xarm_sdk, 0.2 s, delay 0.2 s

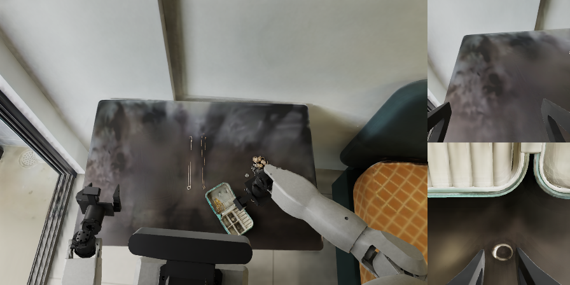R 455 -173 17, -6 9 -99, 78 63 1, 29. L 412 346 160, 94 2 -34, 1 -100 -4, 89. Camera 63 -33 1276, 44 2 -90, 7 -100 1
right.set_servo_cartesian([455.5, -172.7, 17.1, 179.6, -6.2, 128.9])
right.set_gripper_position(275)
left.set_servo_cartesian([412.1, 346.3, 160.0, -173.5, -70.1, -5.7])
left.set_gripper_position(841)

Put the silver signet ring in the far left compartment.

right.set_servo_cartesian([455.5, -173.1, 13.4, 179.6, -6.1, 128.9])
right.set_gripper_position(279)
left.set_servo_cartesian([412.1, 346.6, 160.0, -173.5, -70.1, -5.7])
